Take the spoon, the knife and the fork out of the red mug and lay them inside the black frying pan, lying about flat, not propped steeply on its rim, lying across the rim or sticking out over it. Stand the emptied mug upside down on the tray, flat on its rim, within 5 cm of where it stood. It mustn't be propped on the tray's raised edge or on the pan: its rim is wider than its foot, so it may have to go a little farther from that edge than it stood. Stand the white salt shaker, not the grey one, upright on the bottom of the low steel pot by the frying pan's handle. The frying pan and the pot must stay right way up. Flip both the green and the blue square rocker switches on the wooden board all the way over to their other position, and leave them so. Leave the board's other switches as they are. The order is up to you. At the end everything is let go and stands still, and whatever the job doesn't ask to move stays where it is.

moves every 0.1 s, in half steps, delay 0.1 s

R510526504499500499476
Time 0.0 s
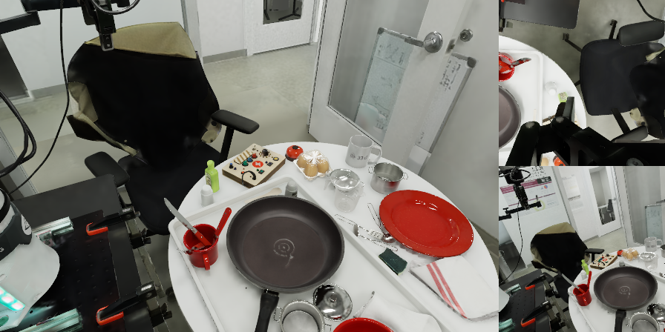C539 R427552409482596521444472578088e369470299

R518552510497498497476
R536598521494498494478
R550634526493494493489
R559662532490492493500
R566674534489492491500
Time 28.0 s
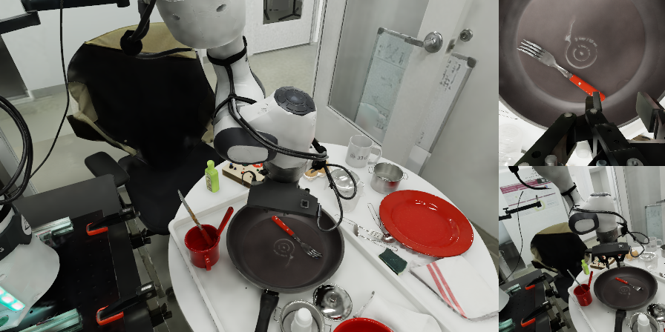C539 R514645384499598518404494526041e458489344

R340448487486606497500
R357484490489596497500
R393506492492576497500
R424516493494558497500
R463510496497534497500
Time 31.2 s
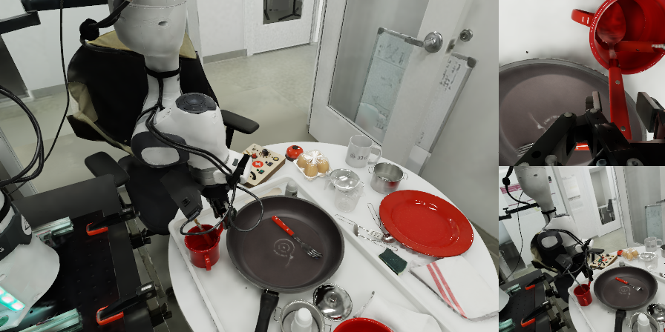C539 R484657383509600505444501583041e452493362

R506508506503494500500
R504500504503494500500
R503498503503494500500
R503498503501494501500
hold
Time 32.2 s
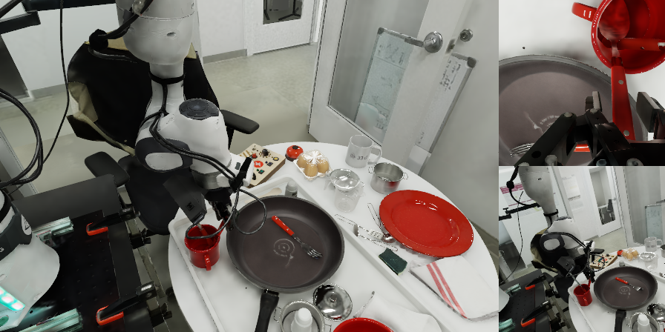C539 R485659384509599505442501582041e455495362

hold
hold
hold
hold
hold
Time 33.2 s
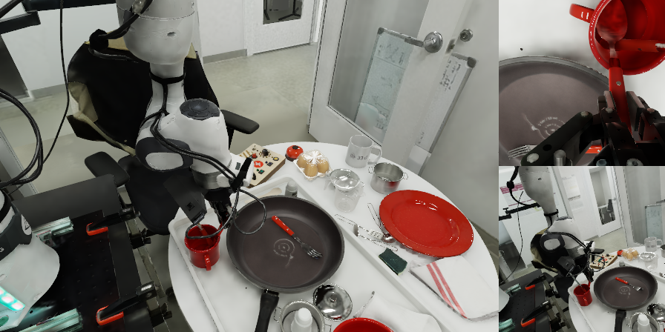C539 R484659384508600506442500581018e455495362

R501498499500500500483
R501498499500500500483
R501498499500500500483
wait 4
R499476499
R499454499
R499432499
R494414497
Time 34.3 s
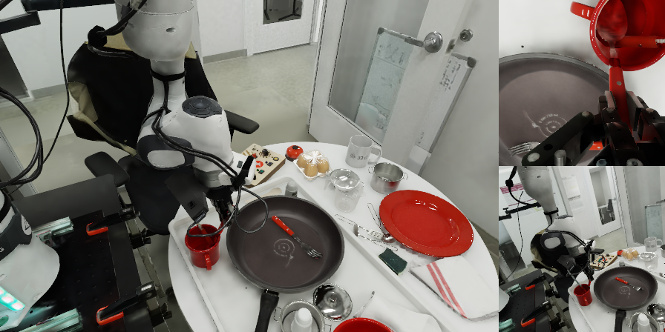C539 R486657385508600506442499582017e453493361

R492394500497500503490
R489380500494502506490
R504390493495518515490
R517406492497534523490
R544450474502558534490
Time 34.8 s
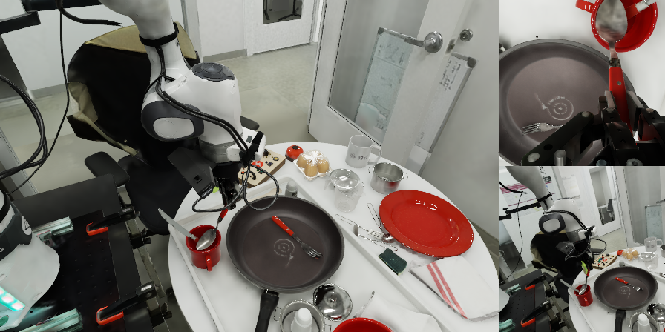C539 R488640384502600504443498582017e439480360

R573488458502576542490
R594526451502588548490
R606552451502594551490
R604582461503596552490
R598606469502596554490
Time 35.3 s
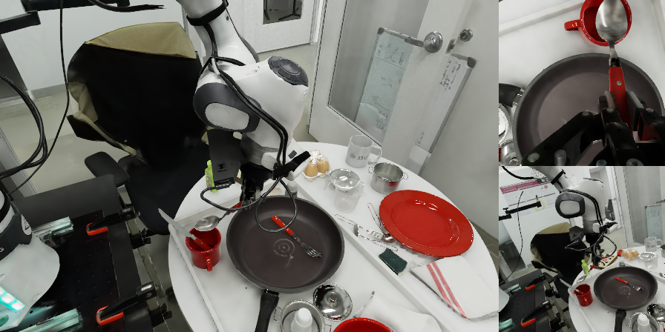C539 R499634376477596514489483598017e442480355

R587628480500594555490
R578640486502594557490
R571648493502594557490
R567650497502594557490
R555648503502578548490
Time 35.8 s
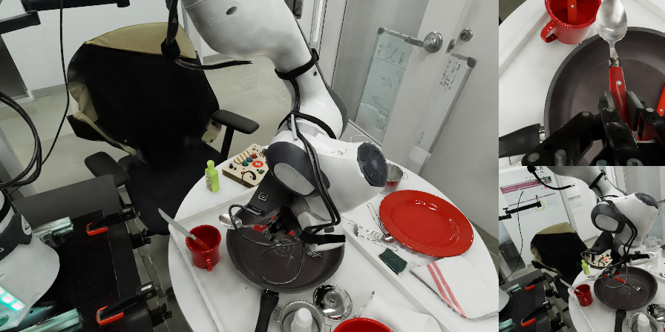C539 R512649369460584537550487585017e463500352

R547644508502564540490
R531640515501542527490
R521636522498526518490
R514616523497516511490
R508598523496510507490
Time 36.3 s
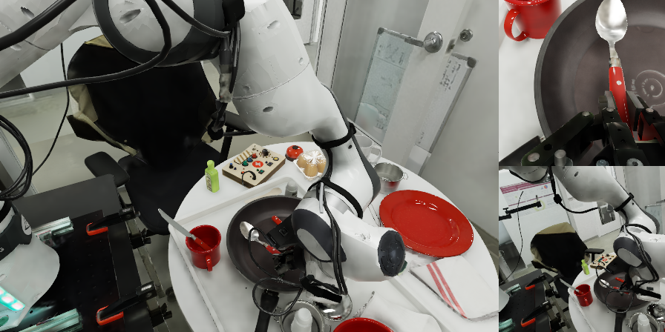C539 R518669366458575551575497566017e475522345

R505580520497508506490
R505568517497508503490
R505552514497510503490
R503542511497510503490
R501536510497510503490
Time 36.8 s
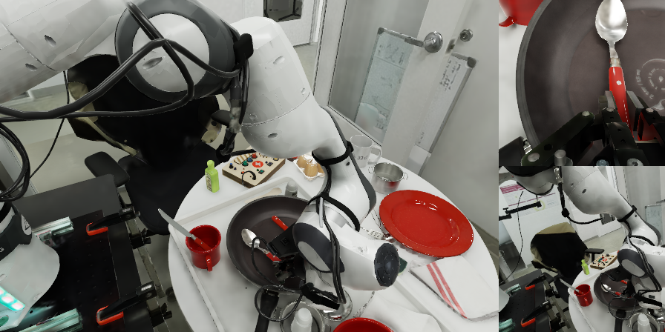C539 R518677368457575551575498566017e477531345

R500534511497510503490
R498532510499510504490
R497532511499508504490
R497532508497506503490
R500524506
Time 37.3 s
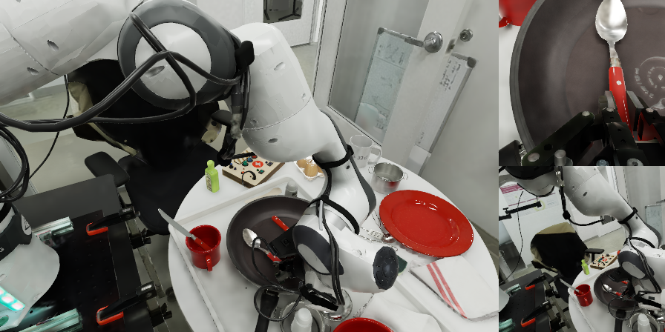C539 R518679369457574552577499564017e477533345

R503514503
R503506500
hold
hold
hold
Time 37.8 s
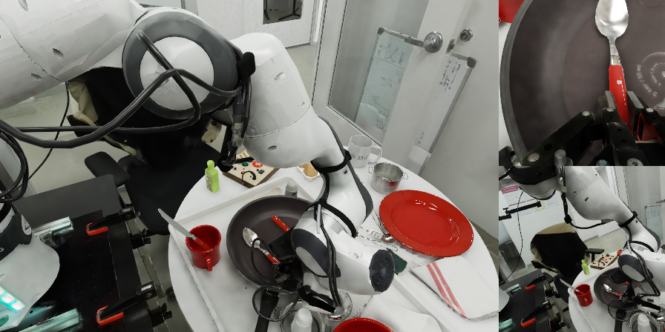C539 R518682369458574552578500563017e477535345

hold
hold
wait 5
R499496499500500500523
R499496499500500500523
R499496499500500500523
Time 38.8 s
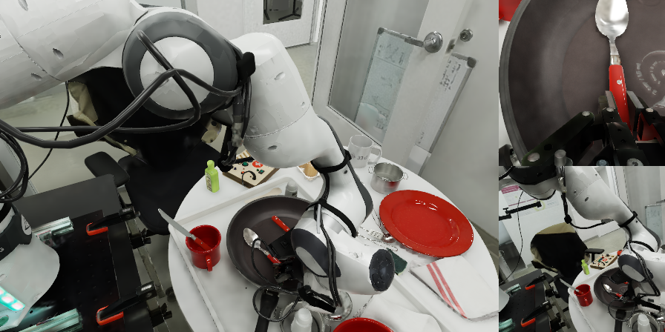C539 R519682369458575551578500563021e477535345

R497496500501500501515
R497496500501500501505
R497496500
R497496500
R496496501
R496496501
R497496500
R497496500
R497496500
R497468500
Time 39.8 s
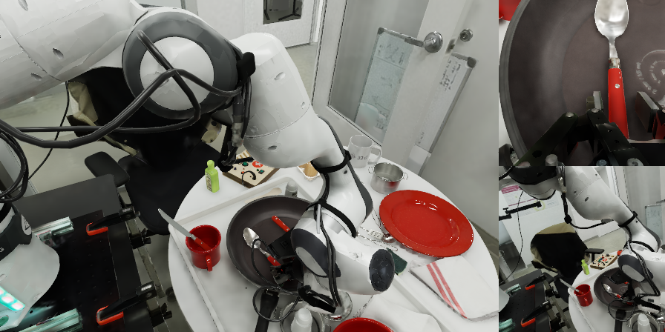C539 R519682369458575551578500563039e477535345

R497438500
R472412505499490496500
R445396512497480494500
R393396522493462490500
R354402530488448487500
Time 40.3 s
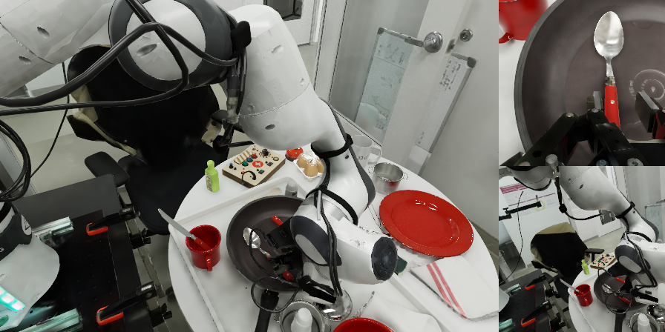C539 R516672371457574552576499565039e475525347

R327410533485440481500
R317414532483436480500
R317412529485434478500
R323410523486434477500
R344416520489440477500
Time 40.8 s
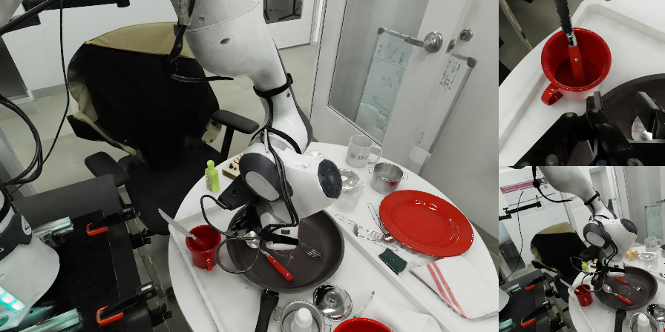C539 R486657380447579530549499587039e461502359

R362420516492446477500
R398436512495456480500
R428448506496464484500
R466466499499478487500
R494482497499486490500
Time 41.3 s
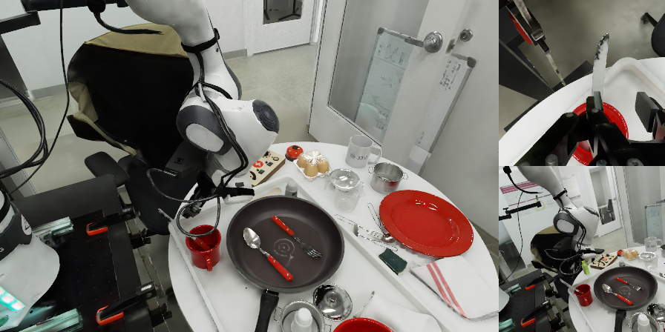C539 R461646385448584512523501597039e443486363

R513492496499492490500
R520498498500494492500
R521500499499496493500
R520500500499496493500
R518500502500496494500
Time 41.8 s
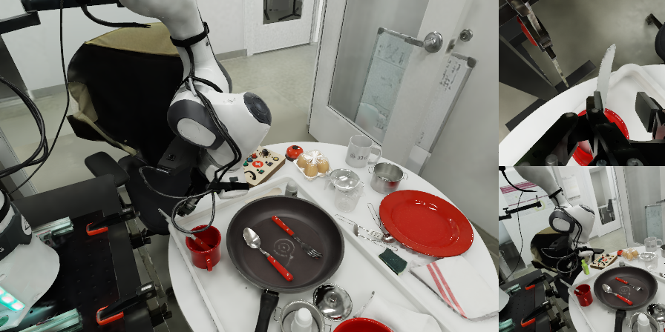C539 R459644384449585510520500598039e441483362

R514500503
R507500504
R504500504
R503502503
R503502503
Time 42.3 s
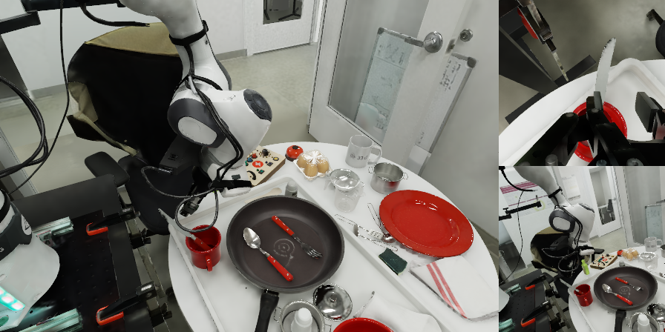C539 R461644384451587509519500598039e441483362

hold
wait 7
R495510489500512500500
R491518476500526500500
R479540478500528500500
R466558482500522500500
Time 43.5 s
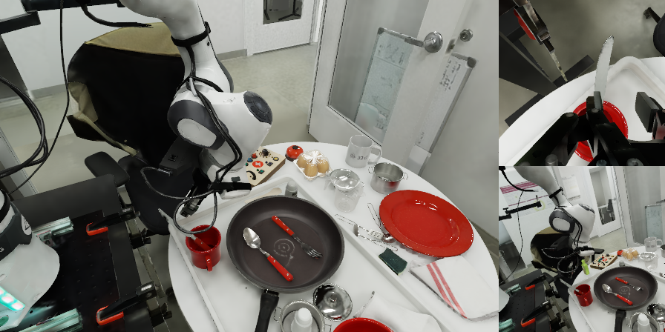C539 R461645383451586512524500597039e442483362

R459570495500512500500
R456578503499506499500
R462572506
R470566506
R486544505
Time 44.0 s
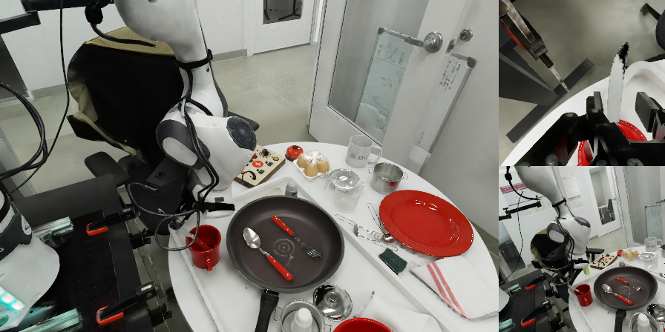C539 R454656383451586514530501595039e446489366

R499528501
R507514502
R510506502503504497500
R508504500503504497500
R506504500
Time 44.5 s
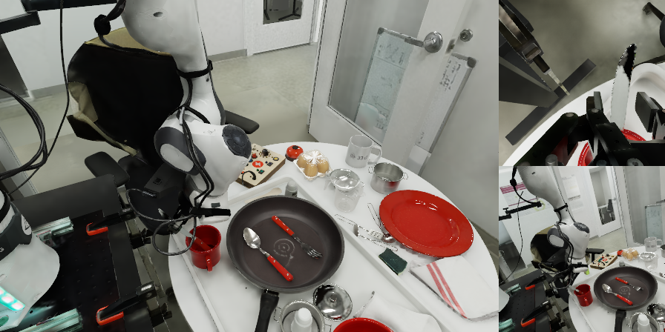C539 R452660383451586514530502595039e448493368

R503504500
hold
hold
hold
hold
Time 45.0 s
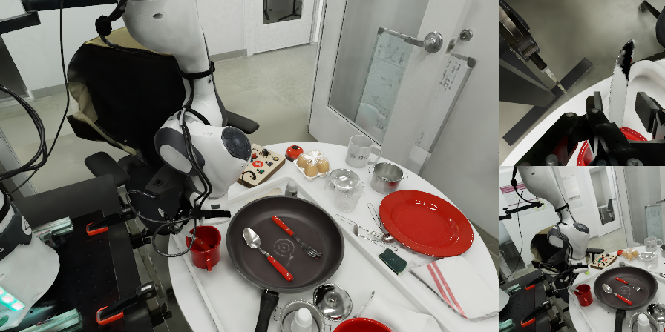C539 R453660383452586516532500595039e449493368

hold
hold
R499498499500500500460
R499498499500500500460
R499498499500500500463
R499498499500500500473
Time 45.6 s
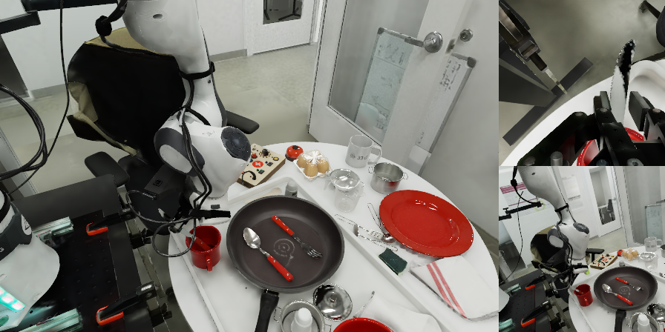C539 R453660383452586516532500595022e449493367

R499498499500500500483
R499498499500500500483
R499498499500500500483
R500498497
R499498499
R499498499
R499498499
R494476500
R490452501
R486428503500500497490
R481406507
R480382508496500490490
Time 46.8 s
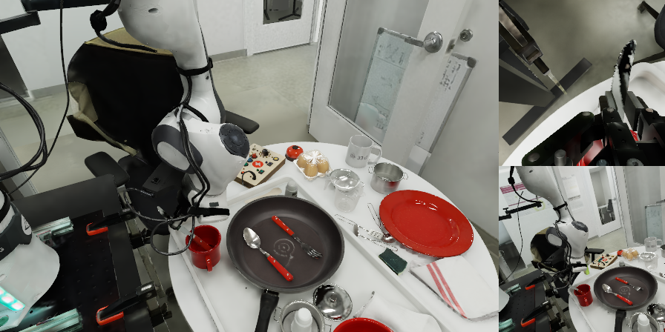C539 R452657384453587516532499595016e446490366

R479364507490500484490
R511392506486508477490
R544424508481516471490
R592480509478526468490
R627526511475534468490
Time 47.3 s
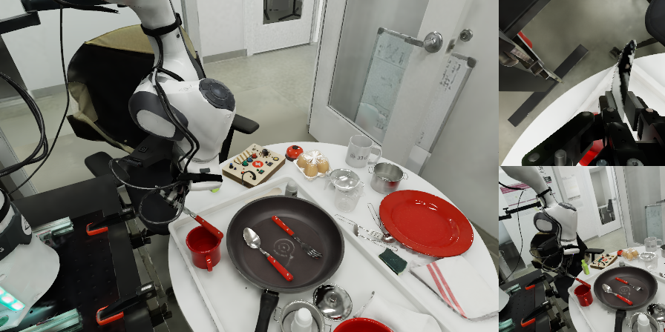C539 R456641386465593514535500594016e434478360

R654560513472538468490
R671582519471540467490
R678598523470540468490
R681606526468540467490
R683608529470540465490
